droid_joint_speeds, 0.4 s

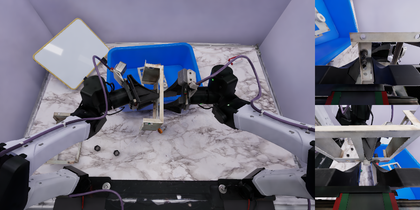R joints 31 85 46 30 -58 -17, 263 16 205, 1 100 -8, 99 1 15, 38. L joints -24 76 33 37 40 -74, 275 43 209, 45 -89 -10, -14 -18 97, 37. Camera -24 32 715, 47 0 -89, 1 -100 1

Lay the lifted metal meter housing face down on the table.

[0.00, 0.00, 0.01, 0.00, 0.00, 0.00, 1.00, 0.00, 0.00, 0.00, 0.01, 0.00, 0.00, 1.00]
